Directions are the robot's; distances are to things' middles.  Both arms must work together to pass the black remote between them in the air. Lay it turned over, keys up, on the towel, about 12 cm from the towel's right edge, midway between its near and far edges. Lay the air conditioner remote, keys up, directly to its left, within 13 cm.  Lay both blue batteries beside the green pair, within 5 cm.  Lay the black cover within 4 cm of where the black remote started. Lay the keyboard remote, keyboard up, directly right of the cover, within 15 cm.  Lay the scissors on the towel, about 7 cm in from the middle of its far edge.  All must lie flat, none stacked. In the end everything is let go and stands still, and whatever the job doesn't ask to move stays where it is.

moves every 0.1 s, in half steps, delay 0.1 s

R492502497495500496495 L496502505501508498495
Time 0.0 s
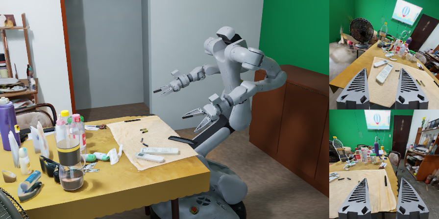C520 R486659766412537470468501595119e645617799 L533664641414541468455471584119e680617710

R485502494490498492495 L492502510503516497495
R471500492483496489494 L479502522508528496494e508540420
R462500488478496485494e429596495 L473502528508536496494e502552390
R452498485472496483495e398618492 L465506536507548492494
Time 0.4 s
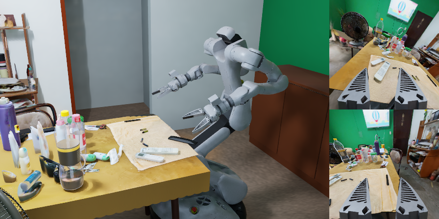C520 R482662766417542464467515593109e636629797 L531665644412544484468469589109e678623697

R449496481473494481494 L461506543510556491494
R446500478469494480494 L459504542512560492494
R443500477466494481494 L462506539510560491494
R448500479472496483494e361566489 L470512536510560491494e443468296
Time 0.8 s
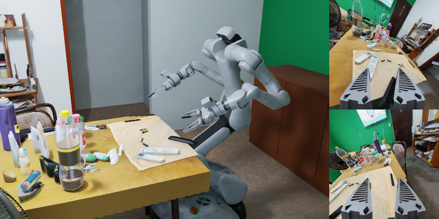C520 R473664763425546452468538587100e612649794 L525668654417550524503461592099e670631665

R458498482477496487494e388542503 L477516534510560491494e438432304
R462506492481496487494 L482524532503554486494
R466508489480496486494 L484524532495550483494
R455516490473494481494 L488522527482534479494
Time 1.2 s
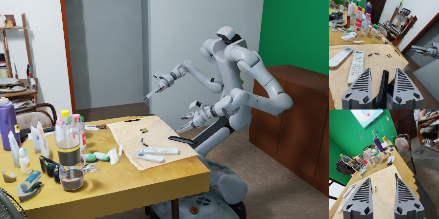C520 R466665759431544443470555578090e591656796 L522673663438555556533454582088e655623634

R448526490467494475494e414502560 L490524516468520477494e415452424
R452526497489494479494e418494568 L494516517471512481494e431462445
R460520500510494484494 L497512508476508485494
R467514498524492487494 L497510508479506488494
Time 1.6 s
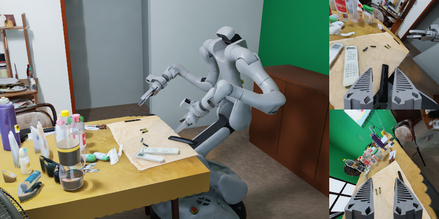C520 R458671758441548435477567571081e576656807 L521678667453573550535464586078e640614619

R470516495528488487494e420466584 L497508509479508488494
R465522498535488485494e409442614 L499514504478508485494e434418452
R457530508541488481494 L497512497475506487494e426420458
R454530509544488480494 L490508492474506488494
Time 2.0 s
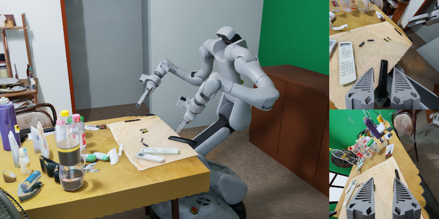C520 R455677754455569443477553582071e558646822 L524682672465583542537471588068e626605612

R446524512545488482494e360386568 L486504493476506489494
R448512513539490487494e376388548 L480496491477504492494e417446478
R442500524535494492494 L478492490477506494494e418454485
R449494511527494495494 L472490490476506495494
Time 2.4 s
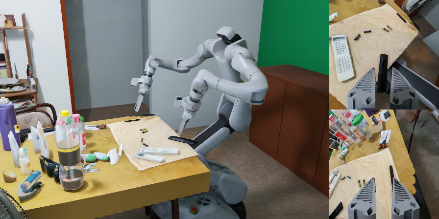C520 R451687755472588462475531592061e535629830 L526687674477592531539479590057e609596608

R452488502520494497494e420426492 L474492497479506494500
R459488502518496496494e429426491 L480496503479506492500
R452480502516498497494 L481498506479506492500e410466507
R455480496516496497494 L478496507483506494500e416448508
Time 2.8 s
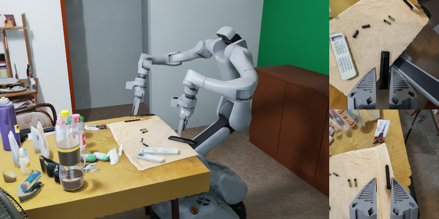C520 R447691755480595475472519594051e520617827 L527691675488598518542488590054e592592609

R462488492517494495494e435434463 L473490503484504496500
R459484489517494495494 L477492504484504496500
R452478485517494495494 L478494507483506494500
R466490483517492494494 L478492507485506494500
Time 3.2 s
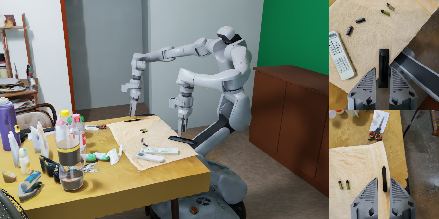C520 R444695757489599489469507595041e509608819 L528693677497600508545494589054e576582612

R467486479514494497494 L475492506486504497500
R480490484510496497494 L485496505488502498500
R486490486505496498494 L488496504492502499500e459458530
R494496493503496499494 L489496502
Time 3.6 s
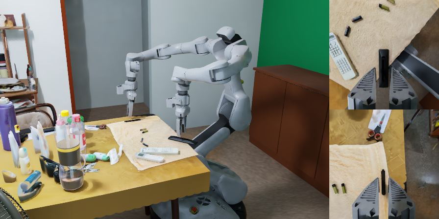C520 R439694754492600497467500594032e502603809 L527693677500600500547500588054e565573618

R500498496500498500494e493484495 L489496502
Re495484502 L496500500
R488490498
R492494499
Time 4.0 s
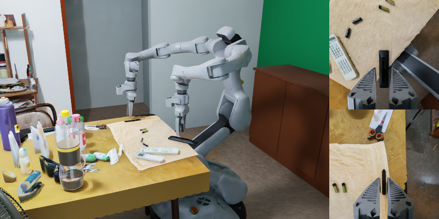C520 R440694754492600496466501594026e501601808 L526693678500600500547500588054e563571619

R496498500
hold
hold
hold
hold
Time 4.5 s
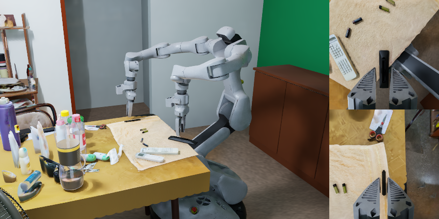C520 R439693754492600497466500594026e501601807 L525693678499600500547501588054e563571619

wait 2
R489506496 L500514500
R477510492 L500530500500502500500
R475520487501496498500 L506538502
R474526484e484490451 L508536503501504498500e485494512
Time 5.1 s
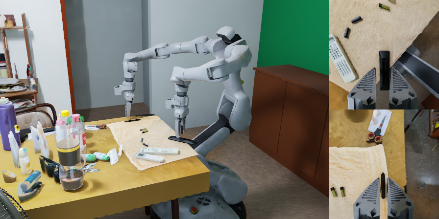C520 R435696753491600497466499594026e500601803 L525697677499600499548501588054e562572620

R488528485e490486471 L504528501e482480515
R487514489 L490512498
R492512493 L492508499
R501514498 L500510500
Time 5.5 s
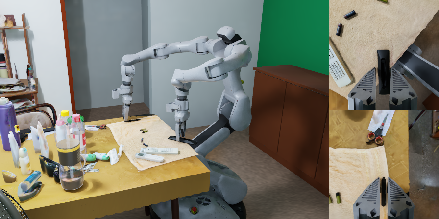C520 R432700751492600497464500593026e498600798 L526701678499600500549501587054e560571621

R504516500 L502510501e487478512
R506514502 L503508499e486472514
R506510502e498488506 L485496499
R506508502e498484506 L492498499
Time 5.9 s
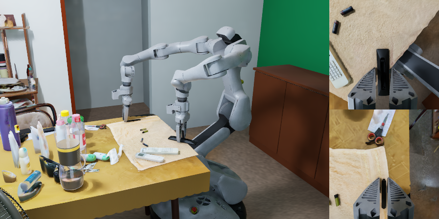C520 R433703752492600498465499594026e498600797 L526703678500600500549500587054e559569623

R499492491
R501496492 Le496490505
R504500495 Le496490505
R504504500 L496498500
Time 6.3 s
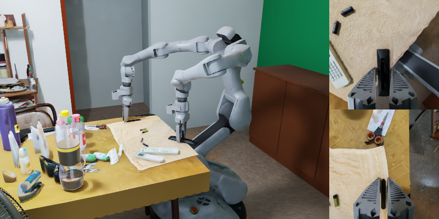C520 R432702751491600497465500594026e498599798 L526703678500600500549500587054e559568623

R504504500
R504502501
hold
hold
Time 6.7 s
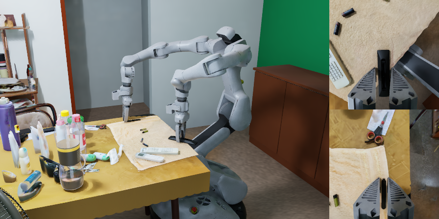C520 R433702751492600497465500594026e498599798 L526703678500600500549500587054e559567623

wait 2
R500500500500498500495 L500500500500500500495
R500500500500498500495 L500500500500500500495
R497500503502500501494 L500500500500500500494
R497500503502500501494 L500500500500500500494
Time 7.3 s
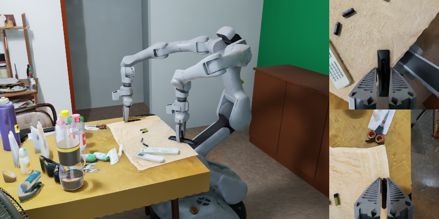C520 R433703751492600497464500593019e498599798 L526703678499600500549501587047e558567623

R499498502500500500494 L500500500500500500494
R500498500500500500494 L500500500500500500494
R500498500500500500495 L500500500500500500494
R501500498500500500495 L500500500500500500495
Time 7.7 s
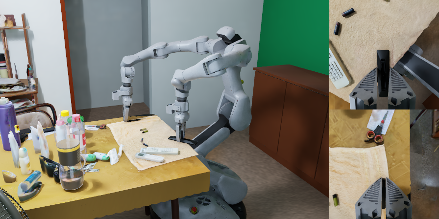C520 R433703752492600497464500593008e498599798 L526703678499600500549501587042e558567623

R501500498500500500495 L500500500500500500507
R501500498500500500495
R501500498500500500495
R501500498500500500495
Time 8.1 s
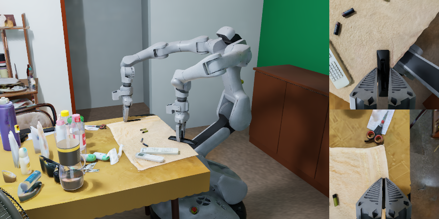C520 R433703751492600497464500593007e498599798 L526703678499600500549501587042e558567623

R500500500500500500507
hold
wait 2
R500478500 L500482500
R501458498 L500464500
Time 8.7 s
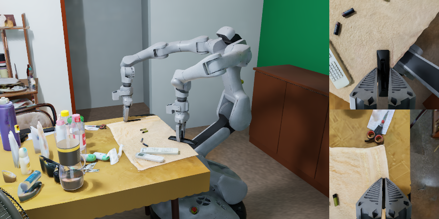C520 R433701751492600497464500593007e498598798 L526702678499600500549500587042e560565623

R519440477 L500436496507490498500
R542434456497500501500 L497418490515482499500e556444469
R562454429496500500500e501460532 L489412462528468500500e602458444
R579476414496500500500e499466519 L484410434537456499500
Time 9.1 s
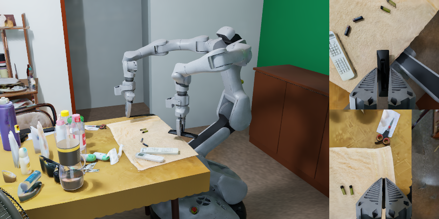C520 R443692743494600496464501593007e498593802 L526688676500599511538489592042e570560618

R581480396495498502500 L476434402539450499500
R589490396496498500500 L474460386539448499500
R595498399496498499500 L481482389537452497500
R597500399496500499500 L487492395536456496500
